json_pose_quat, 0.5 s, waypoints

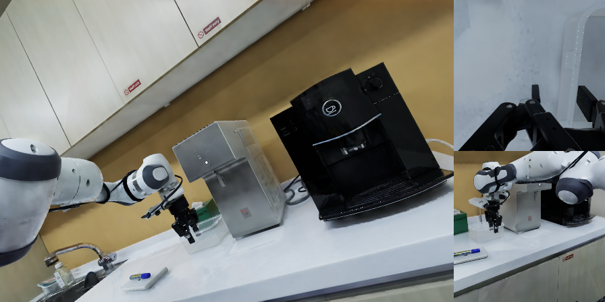R 731 242 63, 3 0 -100, 100 0 3, 47. Camera 35 -305 273, 93 36 3, 34 -83 -45
{"arm": {"position": [0.731, 0.242, 0.063], "rotation": [0.010, 0.707, 0.707, 0.010], "gripper": 0.047}}

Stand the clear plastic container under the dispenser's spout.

{"arm": {"position": [0.742, 0.243, 0.059], "rotation": [0.020, 0.707, 0.707, 0.015], "gripper": 0.048}}
